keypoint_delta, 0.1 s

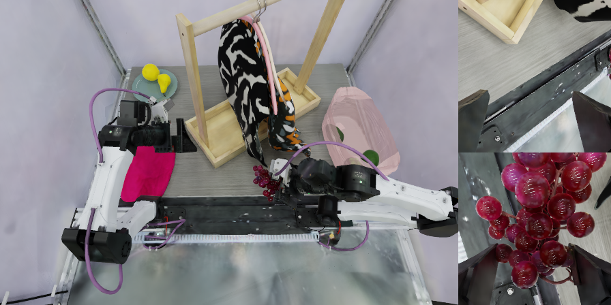R 155 747 256, -68 69 25, 26 -8 96, 72. L -153 680 375, 64 66 40, 77 -57 -30, 86. Camera 902, -1 89 46, 100 1 0

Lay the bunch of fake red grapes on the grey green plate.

R472501508486464553460457474 L514487484512488468519508475
